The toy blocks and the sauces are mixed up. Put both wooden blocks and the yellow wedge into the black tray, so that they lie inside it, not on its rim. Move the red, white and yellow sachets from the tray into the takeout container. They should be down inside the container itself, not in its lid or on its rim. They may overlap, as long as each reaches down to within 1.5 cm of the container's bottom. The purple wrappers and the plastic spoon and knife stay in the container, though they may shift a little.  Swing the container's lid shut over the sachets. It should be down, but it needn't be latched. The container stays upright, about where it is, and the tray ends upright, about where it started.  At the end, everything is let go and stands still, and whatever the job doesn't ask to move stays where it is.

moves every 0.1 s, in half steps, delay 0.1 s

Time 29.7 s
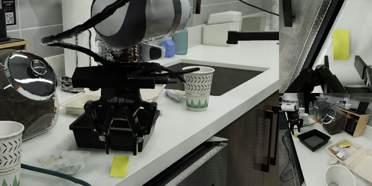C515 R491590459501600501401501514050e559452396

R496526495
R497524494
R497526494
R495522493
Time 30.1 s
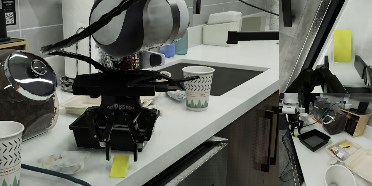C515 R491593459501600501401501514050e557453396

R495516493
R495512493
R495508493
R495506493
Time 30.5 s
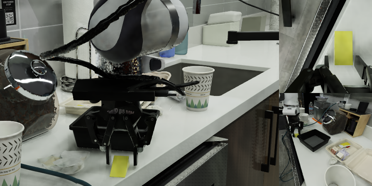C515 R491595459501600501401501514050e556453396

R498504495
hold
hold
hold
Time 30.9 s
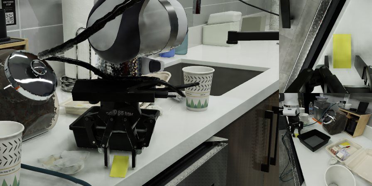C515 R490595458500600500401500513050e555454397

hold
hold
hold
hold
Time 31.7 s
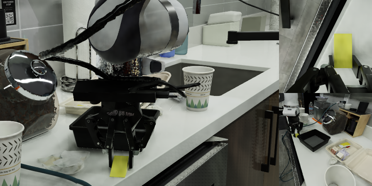C515 R490595458500600500401500513029e555454397

R500498500500500500471
R500498500500500500471
R500478500500500500471
R500458500
R500438500
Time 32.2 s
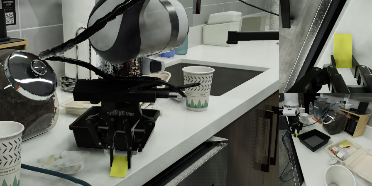C515 R490594458500600500401500513029e557453396

R503424499
R507416499
R510414498
R510416498
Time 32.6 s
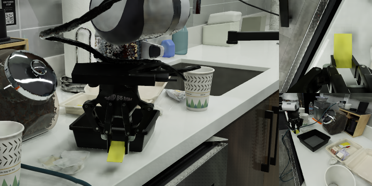C515 R489585459498600500401498512029e563451395

R510418498500504496490
R512440499500504496490
R512460499501504494490
R513480500499504493490
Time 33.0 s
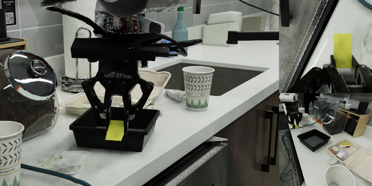C515 R489576458497600500401497512029e569449394

R513490500499504493490
R512494502499504493490
R512494504499504493490
R507492504501504494490
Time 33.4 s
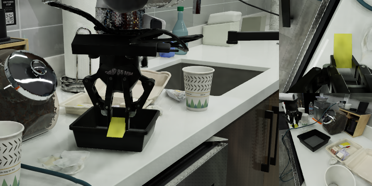C515 R490576458499600500401499512029e570449394

R503492504
R500494500
hold
hold
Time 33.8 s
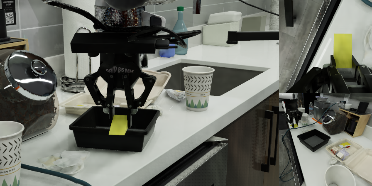C515 R490575459501600500401501514029e570449394

hold
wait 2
R495500522
R490498545499502502490
R482498572501504503490
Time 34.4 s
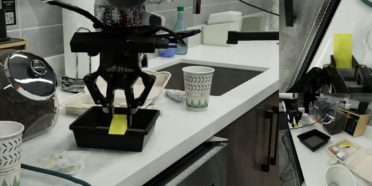C515 R490574460500600501401500515029e570449394

R476502592499506502490
R472508600500504500490
R469516606500504500490
R468522608
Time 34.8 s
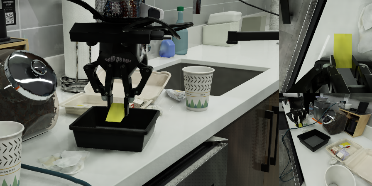C515 R488571472498600502402498519029e565451396

R467526609498502499490
R472526583
R472536583498500499490
R471544584498500499490
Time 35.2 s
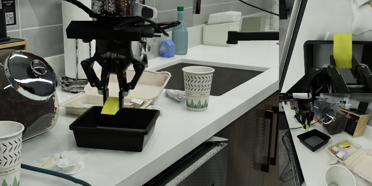C515 R485572484499600502402498522029e555455400

R472548583
R477568569
R480580551
R481574531
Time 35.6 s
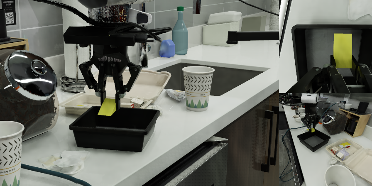C515 R484578493500600502403499523029e548459404

R483572520
R482564517
R484560517502498505490
R486552518502498505490
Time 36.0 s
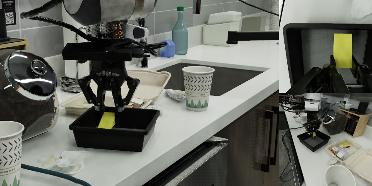C515 R483585494502600501403501523029e543463407

R487548516502498505490
R487544516501498507490
R488542514501496507490
R490542515501496507490
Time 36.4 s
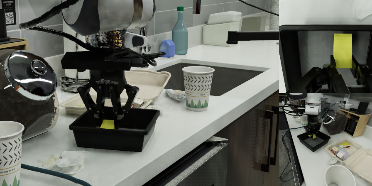C515 R483589494501600501403501523029e541464407

R490542515502496505490
R491542513502498505490
R489536512502498505490
R489530512501498507490
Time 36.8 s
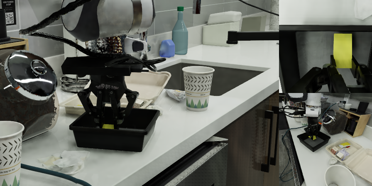C515 R483591494502600501403501523029e540465408

R491526513501498507490
R491522513501498507490
R491522513501496507490
R492522511502496505490
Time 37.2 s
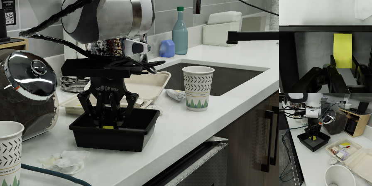C515 R482592495501600501403500523029e539466409

R494520511
R496516507
R495508504
R496502503
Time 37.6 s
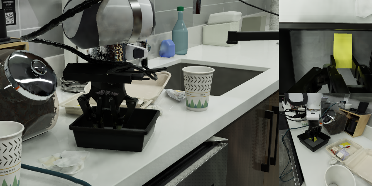C515 R482594496499600502402499522029e539467410

hold
hold
hold
hold
R501500498500500500514
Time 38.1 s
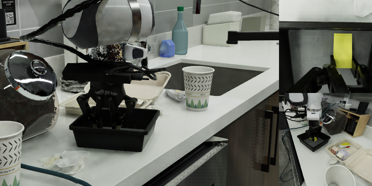C515 R482595496499600502402498522029e539467410

R501500498500500500513
R501500498500500500513
R501498498500500500506
R500470500
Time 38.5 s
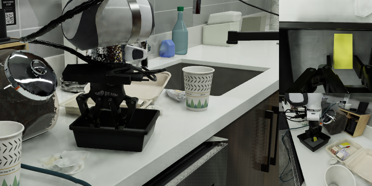C515 R482595496499600502402499522042e539467410

R500444500
R504410509
R512382515498498499500
R520392517496482498500
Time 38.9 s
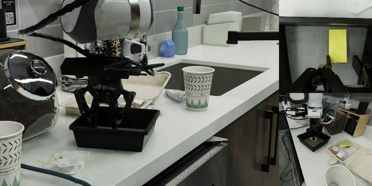C515 R480588499497600503402497521042e540466410

R523414517496466495500
R528442519496454495500
R529462527497448494500
R528470533496444495500
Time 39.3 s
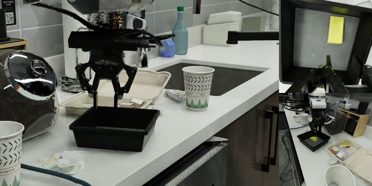C515 R481578503496600503400496502042e544464410

R525472538496444495500
R522476543497442494500
R519480546497442494500
R518484548497442494500
